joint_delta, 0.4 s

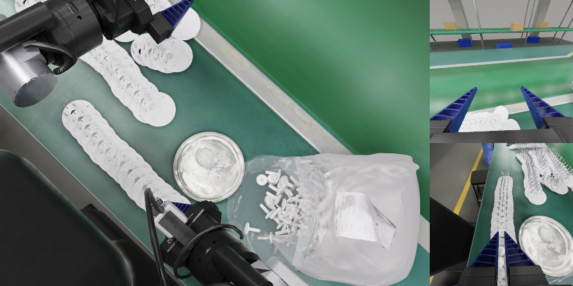R joints -51 -61 96 -120 -47 13 -101, 165 -13 43, -4 76 -65, 100 5 0, 14. L joints 12 10 0 -133 16 40 95, 440 217 217, 95 -14 -28, -15 -99 0, 103. Camera 203 -99 1002, 11 10 -99, 68 -73 0

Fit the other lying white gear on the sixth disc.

R489481498475494513504512
